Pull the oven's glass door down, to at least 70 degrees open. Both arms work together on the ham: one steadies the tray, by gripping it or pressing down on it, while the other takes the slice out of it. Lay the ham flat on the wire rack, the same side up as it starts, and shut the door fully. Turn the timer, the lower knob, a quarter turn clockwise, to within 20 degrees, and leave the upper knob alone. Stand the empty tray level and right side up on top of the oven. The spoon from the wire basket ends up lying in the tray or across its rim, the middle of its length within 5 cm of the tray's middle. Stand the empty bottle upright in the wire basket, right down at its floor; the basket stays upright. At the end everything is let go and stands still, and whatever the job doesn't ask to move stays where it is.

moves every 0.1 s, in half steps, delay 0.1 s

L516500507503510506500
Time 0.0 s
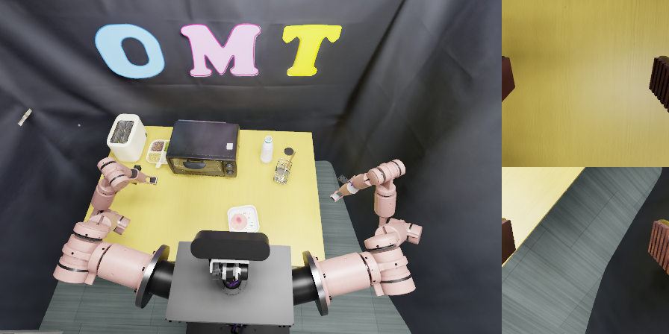C558 R600766386498595531577482560082e630738336 L382766393503596529600498497082e356740346

L533498515507522512500
L552498521511538521495e490476526
L565498528514548526495e491466536
L570498530518552531493
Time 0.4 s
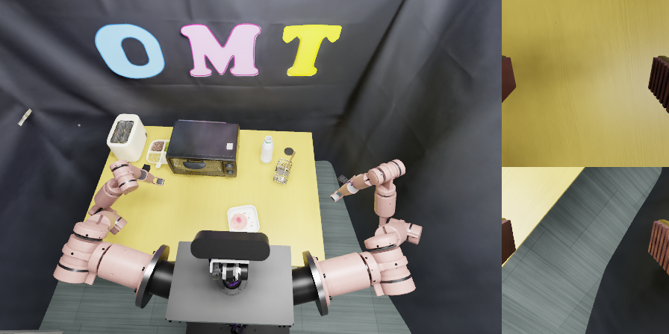C558 R600766386498595531577482560082e630738336 L390767397498594534597510478079e356737349

L577498531519556532500
L580498531517558532495
L580496534517556532500
L580496534518556533494
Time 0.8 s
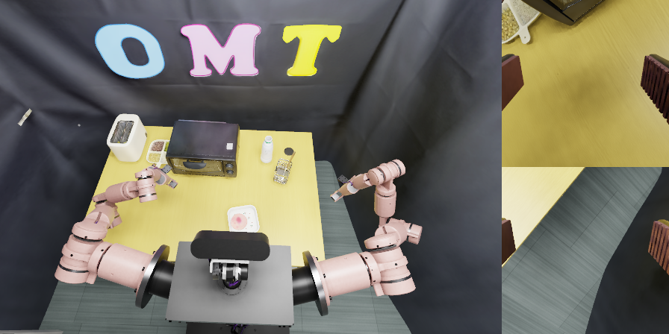C558 R600766386498595531577482560082e630738336 L404767403493588547579533448074e359732356

L580496531518556533500
L580496531517556532494e544498514
L582494533517556532500e543506507
L579498527515550528495
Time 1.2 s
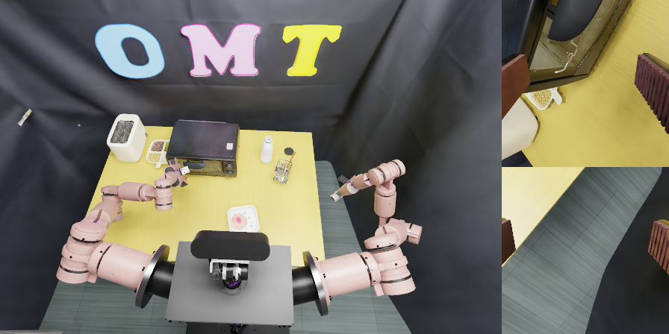C558 R600766386498595531577482560082e630738336 L419766411494579561540558429067e367728362

L573496527516548526500
L554496521513538521500e525520491
L541496514507524512500
L524498506503512506500
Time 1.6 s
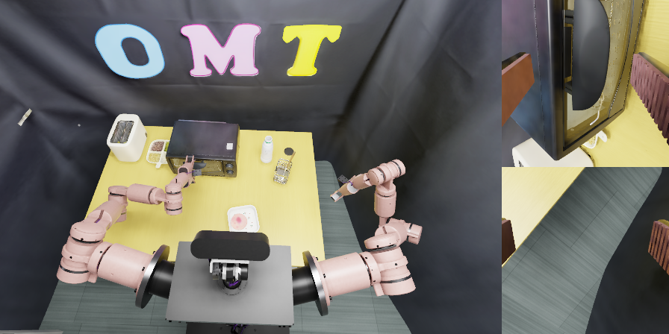C558 R600766386498595531577482561082e630738336 L434766417502571570500570429063e372729362

L510496501e507508496
L504498498e505510494
L506500497
L506498497
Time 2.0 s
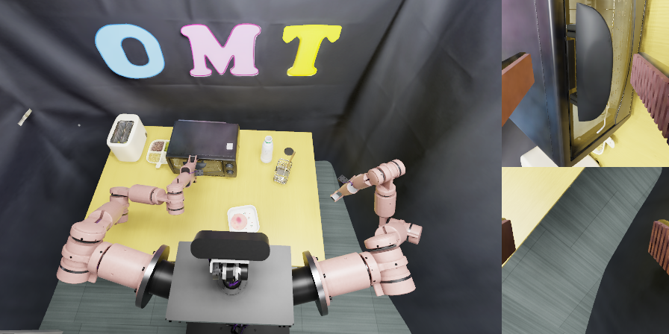C558 R600766386498595531577482561082e630738336 L436765418504571571497571429063e373730362

L506498500
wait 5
L493510502500500500493
L486520503500500500493
L482528508499500501487e486536471
L482532510500500500492e489544462
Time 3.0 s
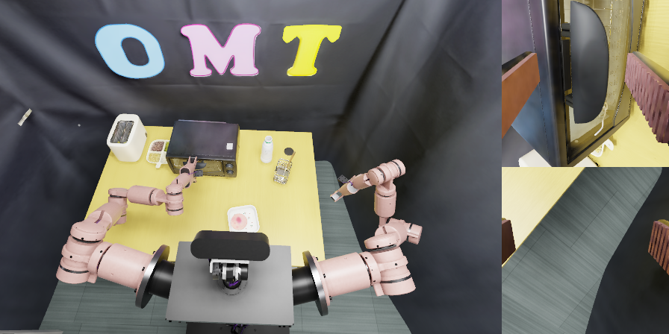C558 R600766386498595531577482561082e630738336 L435768418504571571496571430055e372732361

L491534513499498499493
L495528520
L498514514e502518483
L497504503e505520483
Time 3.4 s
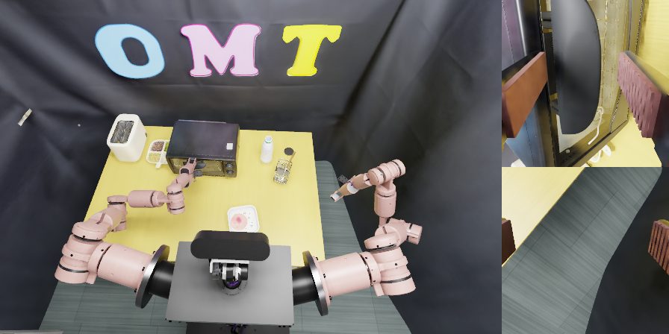C558 R600766386498595531577482561082e630738336 L433773422504571571496571429047e370737356

L500504497
hold
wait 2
L500508503
L499516507
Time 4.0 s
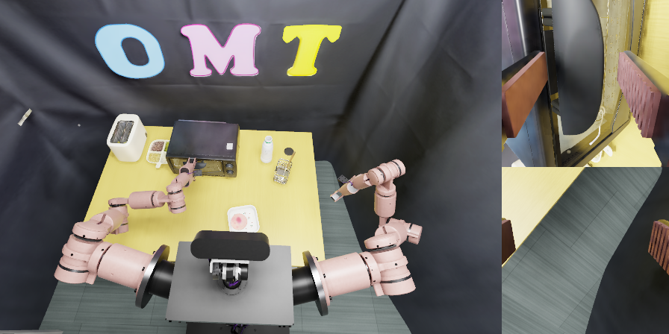C558 R600766386498595531577482561082e630738336 L433774422504571570496571429047e371739354

L499518501e513532471
L498518496e519540460
L499524466
L497520445
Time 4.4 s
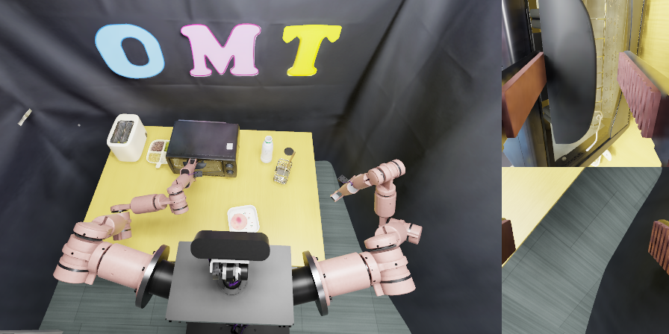C558 R600766386498595531577482561082e630738336 L433777422504570571496571430047e372745348

L498530435500498500495e508546439
L498540432500498500495e509554423
L498554432501500499492
L498558438506500500494
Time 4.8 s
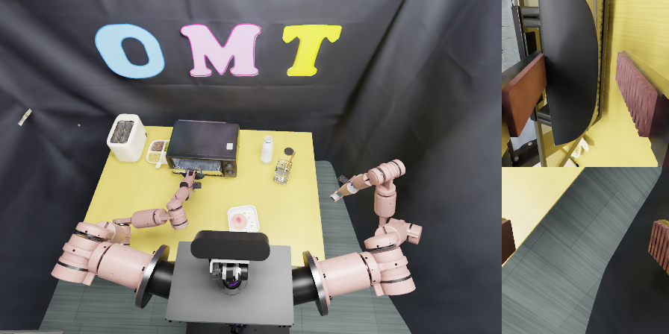C558 R600766386498595531577482561082e630738336 L432783409503569572497573431044e373753336

L497564445511500500489e479538406
L497568451516502501492e477536393
L492576459516500501488
L496578469517500499491
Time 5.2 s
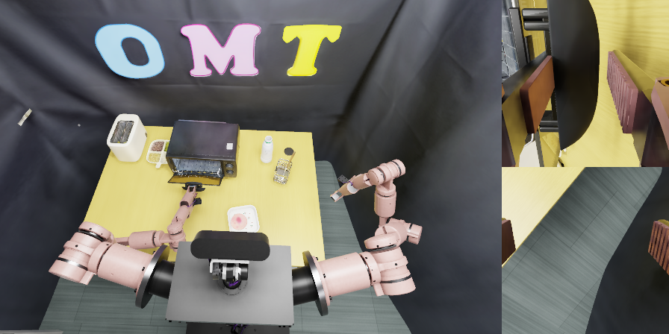C558 R600766386498595531577482561082e630738336 L432796399504561579497579439032e368759319

L495570482518500501490e492510435
L495562490516500501494e504510438
L496538493507498501500
L498512496
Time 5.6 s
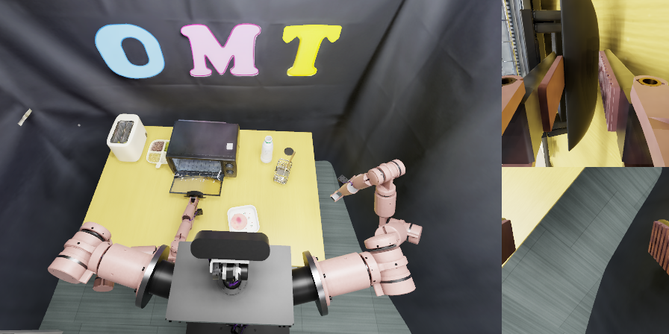C558 R600766386498595531577482561082e630738336 L432809396505551586497586449022e366761308

hold
hold
hold
R477510492500504506500 L499486480499500499506
R454518484502508510500 L497472462499502499506
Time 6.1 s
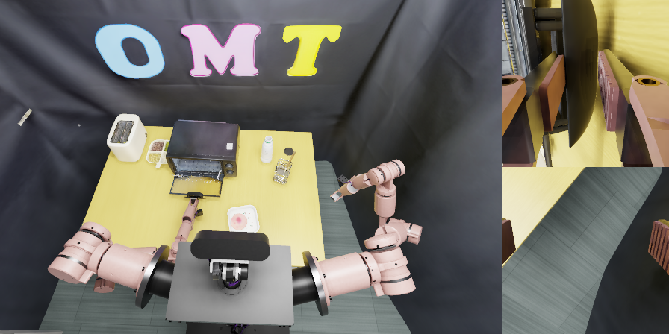C558 R599766386498595531578482560082e629739335 L432809395504551586498586449022e366761306

R423532474503512517492 L509452459487508493516
R400540466504516523492e466542466 L519436463476514488513e491500451
R387546460502518524488e465544456 L540434463464524480521e504502463
R384548457502516524493 L554442457452528472514
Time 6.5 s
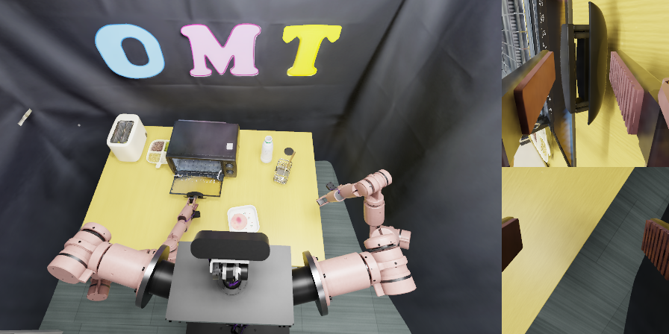C558 R581773381488593534586492550074e621747329 L435798386515562577497578438040e364761301

R380548456502518527490 L578472464452530469516
R380548456502518527493 L597504467451532470509e525498567
R378548454502518527489 L597516470451532473512e521492577
R378548454502518527493 L598514471452530472508
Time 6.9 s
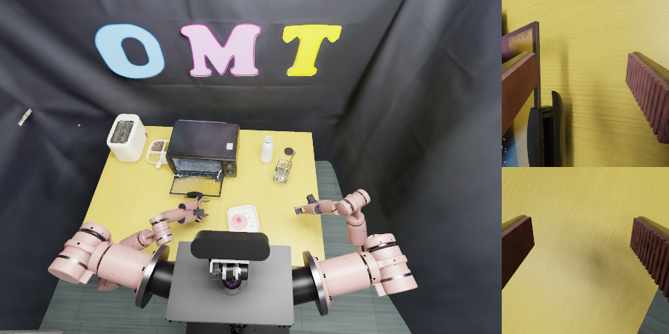C558 R556783373476589540592508538062e608757312 L452796376545579542493549413059e367761311

R380550453502518527490e449518373 L593518474452530472512
R381550451502520527494e455504373 L593518474452530472508
R388546453502516524491 L586516479455528475511
R392544454501514523494 L581514480457526476507
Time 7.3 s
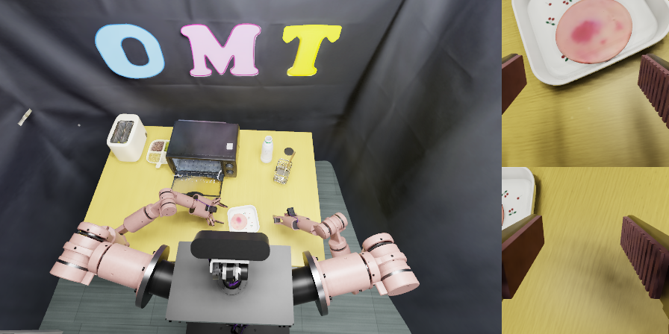C558 R531793365465581548594525525051e597761287 L473801368566575499478518404072e370756329

R418536464499512518494 L563510485467518483507
R441526472499508513500 L548504490477512487500
R471512487500504506500 L525502494490508493500
R493504493 L507498501
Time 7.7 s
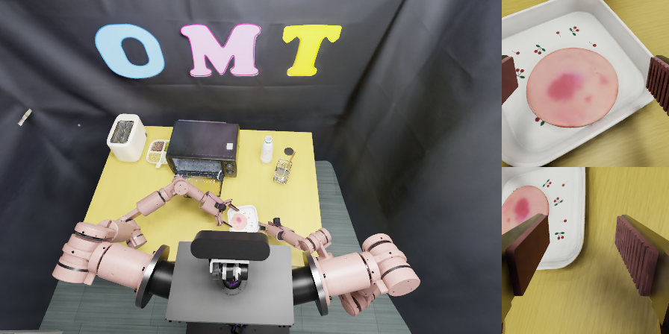C558 R515799358460576551592536518045e591758271 L485804365573563474467500406079e378750340

hold
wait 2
R495510511500502500491 L521512498500504500500
R489522523500502500491 L542524493500508500500
R487528529500502500484 L545526490500510500500
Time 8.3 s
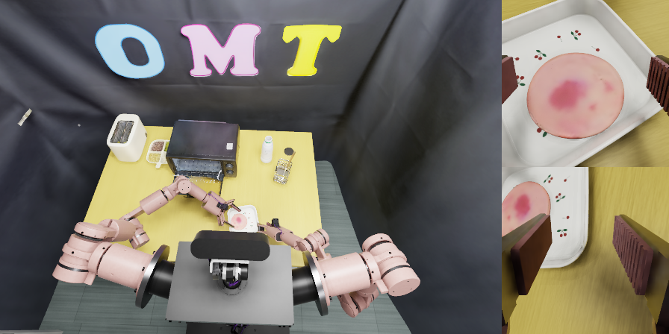C558 R514801359460576551592536517039e589758271 L488806365572563473465500406079e381750342

R485528530500500500490 L538526492500508500500
R487524523500500500487 L525526496
R488522519500500500493 L514526497
R488522516500500500488 L506514497
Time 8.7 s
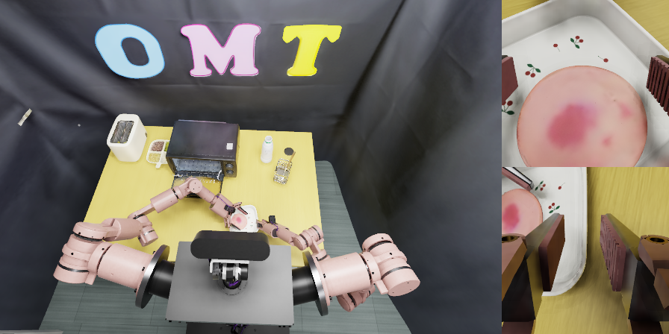C558 R511807365461576551592536516022e587759275 L495812363571563469460500408079e390748344

R491522516500500500492
R495512509500500500482
R497502503500500500487
R500500500500500500495
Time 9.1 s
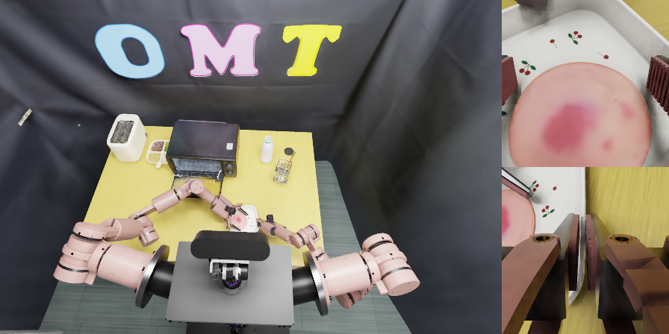C558 R510810367461576551592536516004e586760277 L495813363571564469460500408079e390748344

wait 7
L500502500
L501502501
hold
L500502500
hold
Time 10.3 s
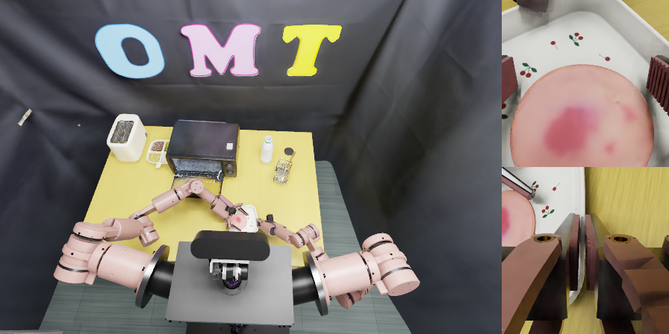C558 R510810367461576551592537516004e586760277 L495813363571563469460500408079e391748344

hold
L500502500
hold
L500502500
L500502500
L500502500
hold
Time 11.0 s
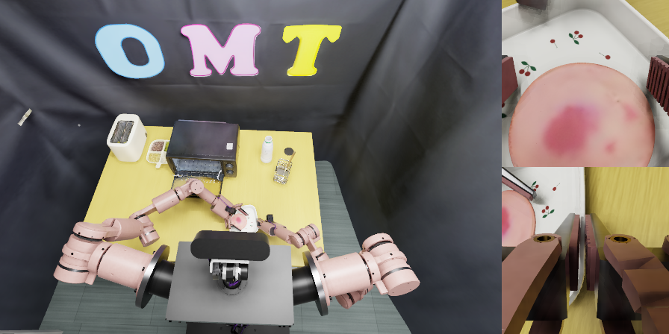C558 R510810367461576551592537516004e586760277 L495813363571563469460500408079e391748344

L500502500500500500493
L499502501500500500493
L496504502500500500490
L496502502500500500495
L496500502500500500492
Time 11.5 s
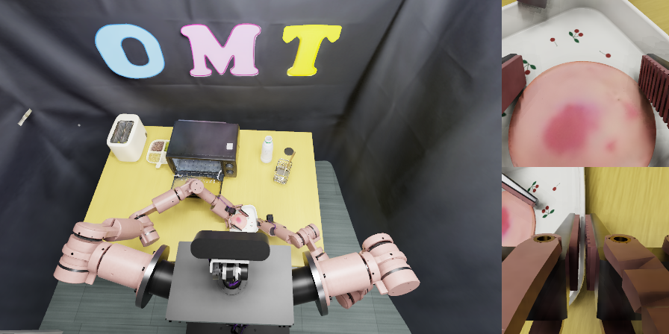C558 R510810367461576551592537516004e586760277 L495814363571563469460500408070e391748344

L497500503500500500494
L496500502500500500487
L496500502500500500490
L494498503499500501478
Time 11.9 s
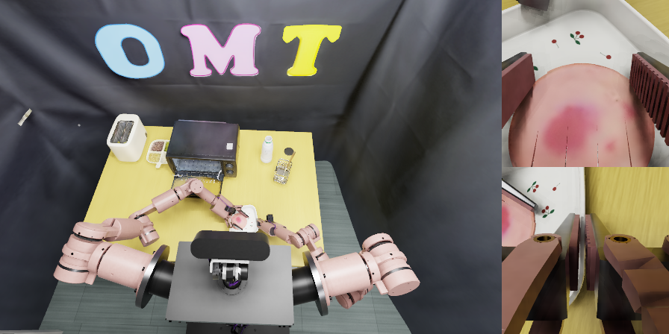C558 R510810367461576551592537516004e586760277 L495813363572563469460500408059e390748344

L494496503500500500483
L493496504500500500470
L492496503500500500481
L496498502500500500467
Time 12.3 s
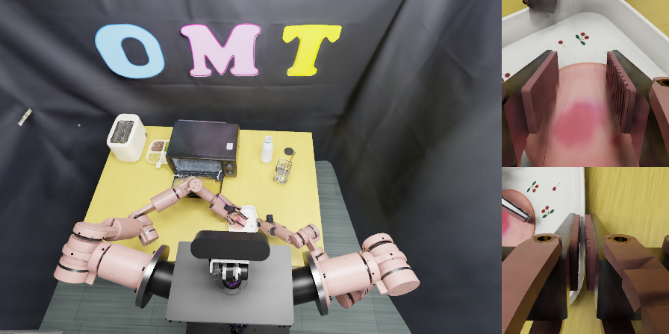C558 R509810367460576551592537516003e586760277 L494812365572563469460500408027e390748344

L496500502500500500478
L499500501500500500490
hold
hold
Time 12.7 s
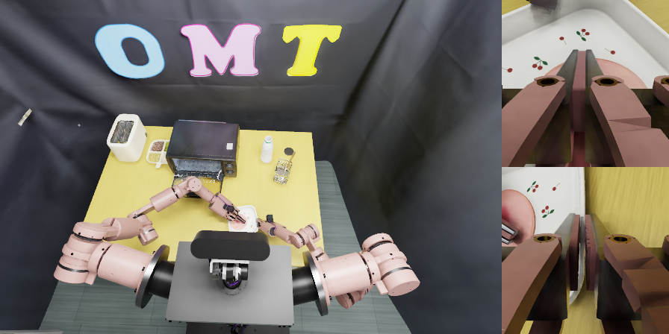C558 R509810367460576551592537516003e586760277 L493812365571563469460500408000e389748345

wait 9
L500490500500500500514
L500482500500500500507
L500484500500500500526
L499488501500500500520
L499494501500500500538
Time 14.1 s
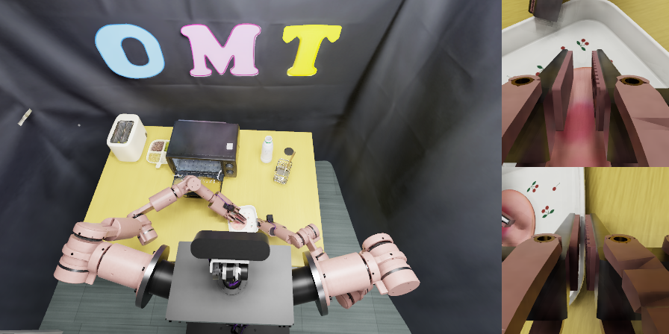C558 R509810367460576551592537516003e586760277 L493809365572563469460500408019e389747345

L500498500500500500526
L504504498500500500536
L506508497500500500523
L506508497500500500523
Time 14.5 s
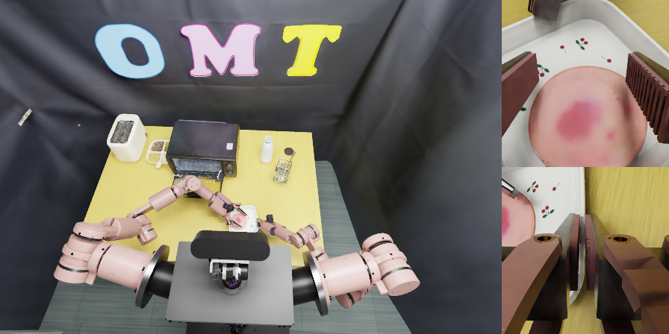C558 R509810367460576551592537516003e586760277 L493809365571563469460500408063e389747345

L508508497500500500511
L511512494500500500507
L511514494
L508508497
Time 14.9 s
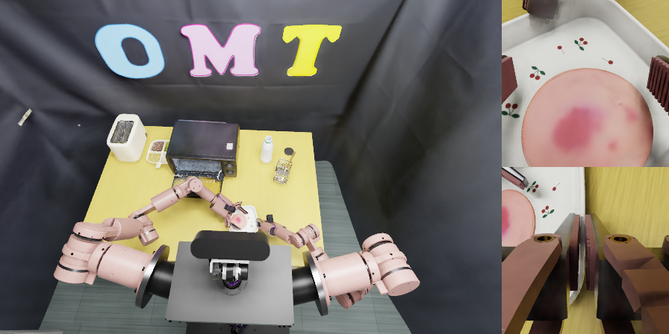C558 R509810367460576551592537516003e586760277 L495811364571563469461500408080e390748344

hold
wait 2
L499502499
L497504497
L499504499
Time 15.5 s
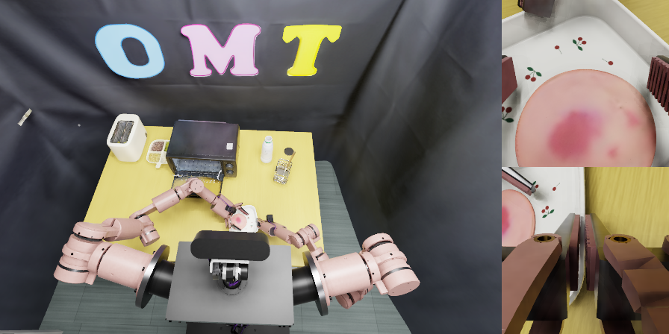C558 R509810367460576551592537516003e586760277 L495812363571563469460499408080e391748344

L499506499
L499504499
L499504499
L500504500
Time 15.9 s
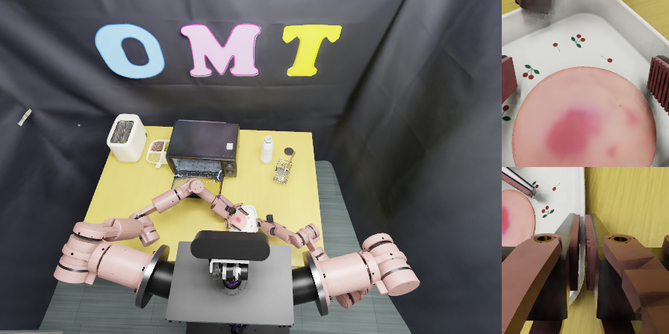C558 R509810367460576551592537516003e586760277 L495813363571563469460500408080e391748344

hold
hold
L500502500
hold
hold
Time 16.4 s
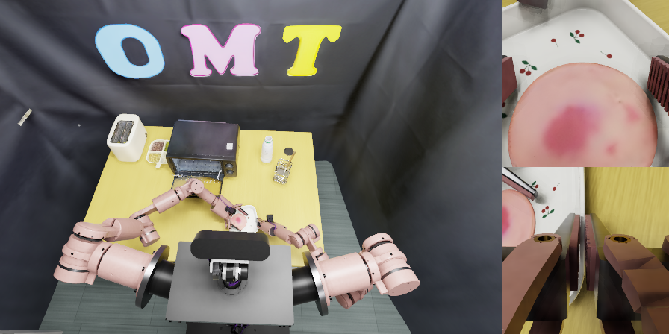C558 R509810367460576551592537516003e586760277 L495814363571563469460500408080e391748344

hold
L500502500
L500504500
hold
hold
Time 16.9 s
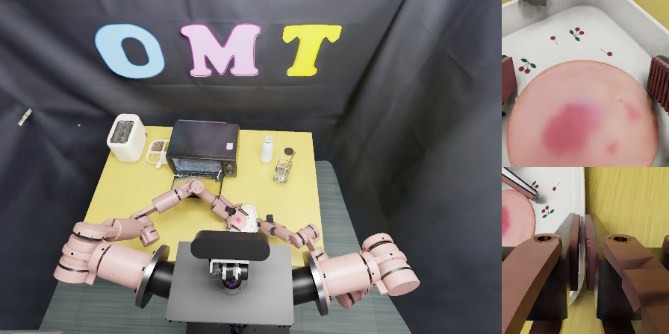C558 R509810367460576551592537516003e586760277 L495814363571563469460500408080e391748344

hold
hold
hold
L500502500
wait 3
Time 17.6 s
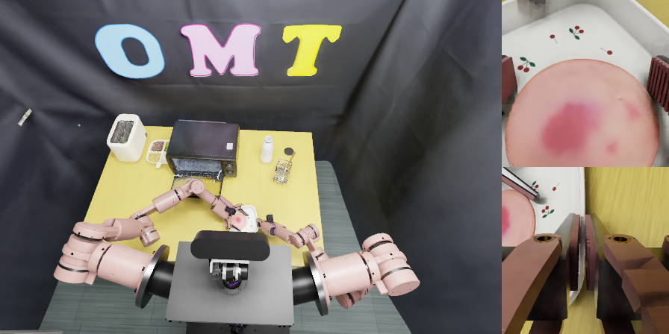C558 R509810367460576551592537516003e586760277 L495815363571563469460500408080e391748344

L500502500
hold
L500504500
L500504500
hold
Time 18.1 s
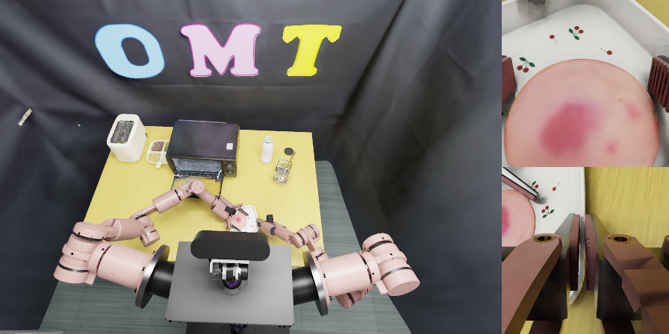C558 R510811367461576551592537516003e586760277 L495815363571563469460500408080e391748344

hold
L500502500
hold
hold
hold
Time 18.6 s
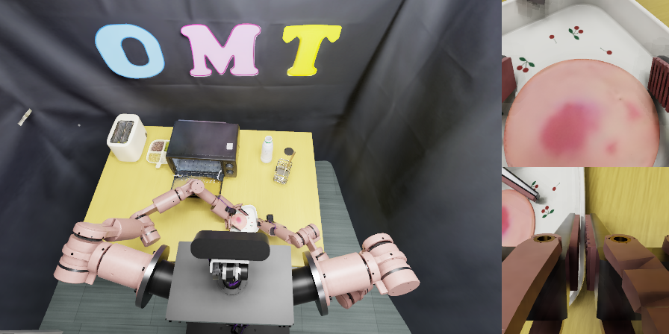C558 R510811367461577551592537516003e586760277 L495815363571563469460500408081e392748344

hold
L500502500
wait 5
L500502500
L500504500
L500504500
L499504499500500500495
